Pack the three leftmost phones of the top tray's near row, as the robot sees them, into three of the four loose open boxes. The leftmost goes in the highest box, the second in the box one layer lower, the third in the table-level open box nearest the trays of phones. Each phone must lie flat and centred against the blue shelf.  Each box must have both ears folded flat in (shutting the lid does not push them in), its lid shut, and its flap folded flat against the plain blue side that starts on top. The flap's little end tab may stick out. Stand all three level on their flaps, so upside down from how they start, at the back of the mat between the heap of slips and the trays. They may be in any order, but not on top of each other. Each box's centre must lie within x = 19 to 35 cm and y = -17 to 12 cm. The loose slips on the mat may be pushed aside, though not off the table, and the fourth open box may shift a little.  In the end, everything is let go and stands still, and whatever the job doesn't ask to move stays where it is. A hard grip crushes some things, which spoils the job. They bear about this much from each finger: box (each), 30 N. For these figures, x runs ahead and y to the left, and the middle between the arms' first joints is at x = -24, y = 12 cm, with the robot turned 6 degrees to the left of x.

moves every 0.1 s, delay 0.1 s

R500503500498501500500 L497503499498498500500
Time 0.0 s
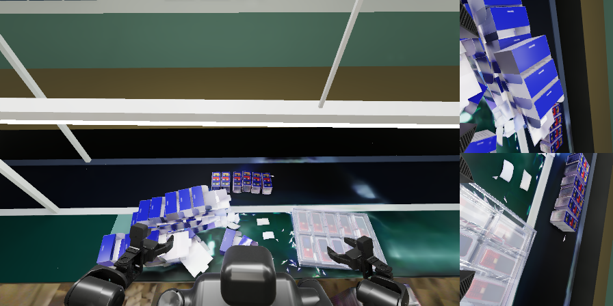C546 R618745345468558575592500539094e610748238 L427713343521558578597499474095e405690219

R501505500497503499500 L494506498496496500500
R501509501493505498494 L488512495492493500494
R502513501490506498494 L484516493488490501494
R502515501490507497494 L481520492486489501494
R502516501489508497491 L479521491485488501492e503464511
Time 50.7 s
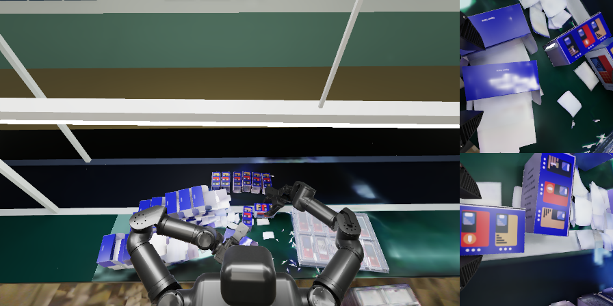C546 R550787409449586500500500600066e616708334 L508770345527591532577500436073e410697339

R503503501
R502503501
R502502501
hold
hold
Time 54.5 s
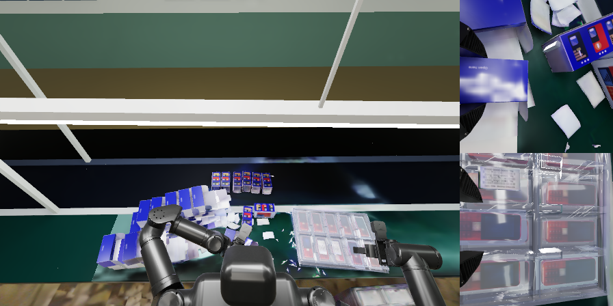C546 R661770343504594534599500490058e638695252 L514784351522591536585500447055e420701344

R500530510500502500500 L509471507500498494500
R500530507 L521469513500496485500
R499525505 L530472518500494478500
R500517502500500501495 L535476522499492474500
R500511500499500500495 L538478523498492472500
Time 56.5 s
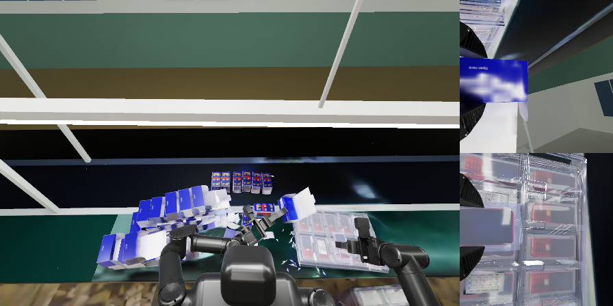C546 R630756349492588547600509499047e636696247 L569747387582506557521404480055e438742338

R441466501507493503500 L501497500
R441467502506494503500 L500497500
R440468502505494502500 L500497500
R439470503503493502500 L501497500
R437472504503493502500
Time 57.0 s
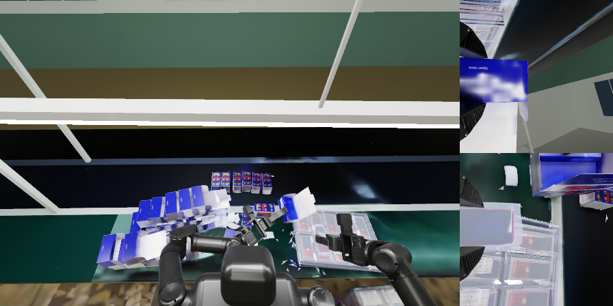C546 R599740350482583553598515511047e635691247 L569746387582506557521404480055e438742338

R441477506502494501500
R444481506501494501500
R459488505500495501500
R474493503500497501500 L499500500
R488497502
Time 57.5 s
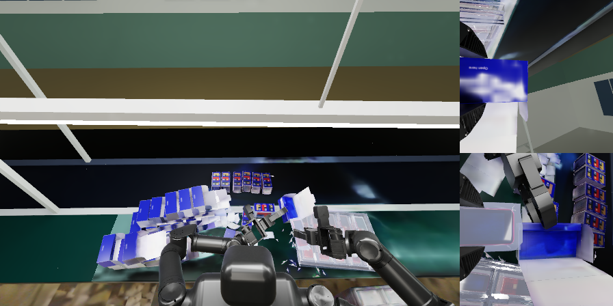C546 R576731353476582553597517518047e639687259 L570746387582505557520404479055e438742338

R496499500
hold
hold
R498497509
R497495519
R495492537
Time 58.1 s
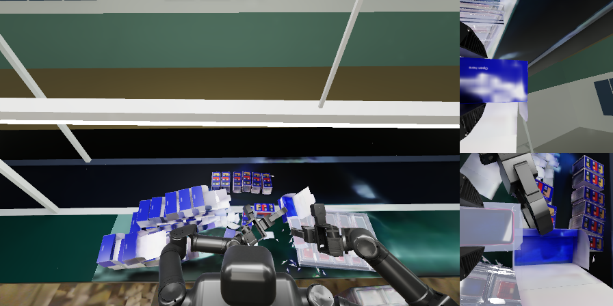C546 R574730356476582553597517519047e640689268 L569746387582505557520404479055e438742338

R494490550
R495491554501501501500
R498493552
R507500543503501501500
R515506534504501502500
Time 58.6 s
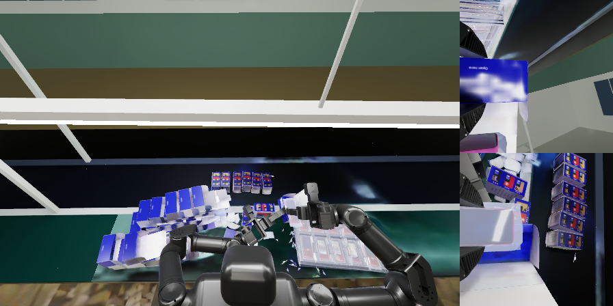C546 R574727381476580555597516518047e641695290 L569746387582505557520404479055e438742338

R517514521505501501500
R515518513505502501500
R507520506504501501500
R501519504503501501500
R498515500
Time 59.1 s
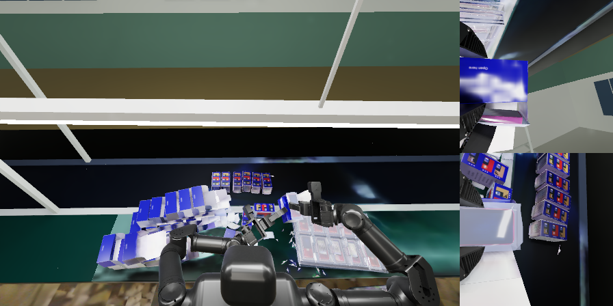C546 R579735389476574563597517518047e642695288 L569746387582505557520404479055e438742338

R498512498
R499507497498499499500
R500505495497499499500
R500501498497500500500
R500500499496499499500
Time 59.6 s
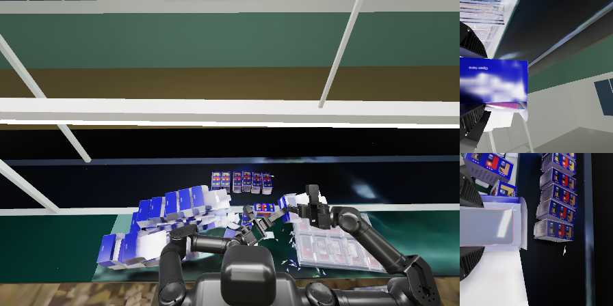C546 R579738387476576560597517518047e642696287 L570746387582505557520404479055e438742338

R500500499497499499514
R500499500498500500508 L499500502
R500496500499500500509
R500493500
R503483499498499500500
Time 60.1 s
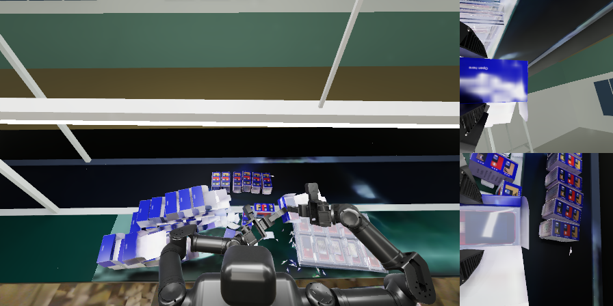C546 R579738387476579557597516518056e641697291 L569746387582505557521404479055e438742338

R505476498496499499500
R504477502
R502485502499500500500
R501493501
R500497501
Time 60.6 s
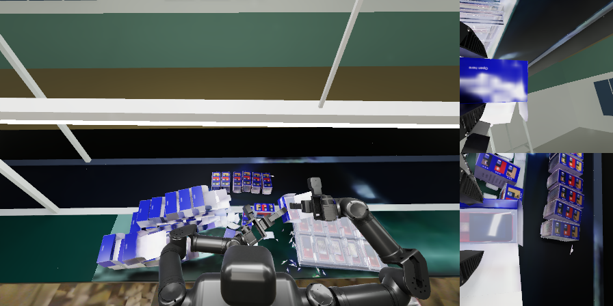C546 R581730386477582553597516518057e641697295 L569746387582505557521404480055e438742338

hold
hold
R499487520503507512494
R498474539505514523494
R501478551503511515487
R496487553500504504487
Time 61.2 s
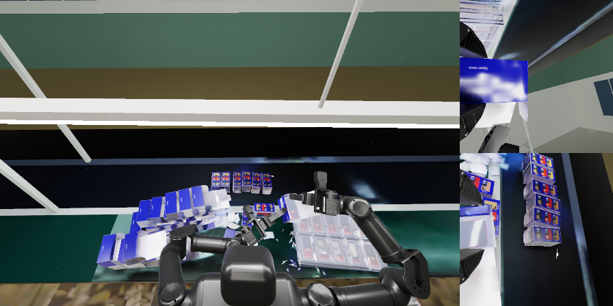C546 R581723399469574560594534507050e639699298 L569746387582505557521404480055e438742338

R489503546500500501487
R490518536501500501487
R495524508499500500487
R498523486499500500490
R502521469500500500495
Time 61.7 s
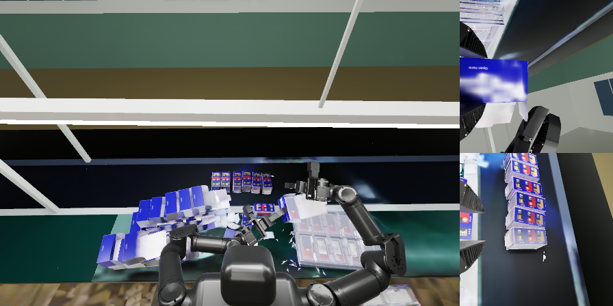C546 R577729410468573560593535507030e636703308 L569746387582505557521404479055e438742338

R503523461
R502518471
R500513484
R499507494
R500505496
